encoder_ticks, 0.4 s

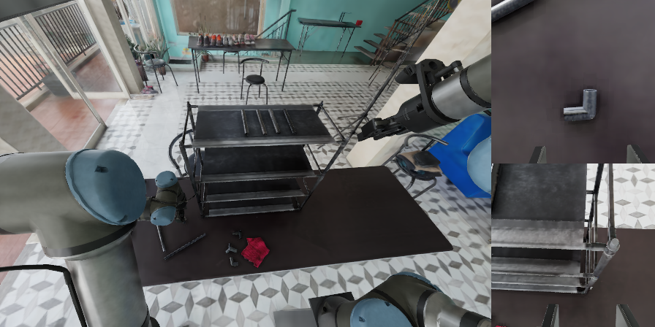R joints -74 -59 -103 -81 84 12, 400 -403 659, 48 1 -88, 3 -100 0, 45. L joints -89 -125 -123 -23 88 -87, 493 221 81, 0 0 -100, 100 -3 0, 62. Camera 75 1 952, 64 -12 -76, -12 -99 6
1202,1373,877,1132,3007,2189,45,1036,627,652,1785,3055,1056,62

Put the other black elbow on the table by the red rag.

1202,1373,877,1132,3007,2189,46,1053,519,661,1882,3059,1073,62
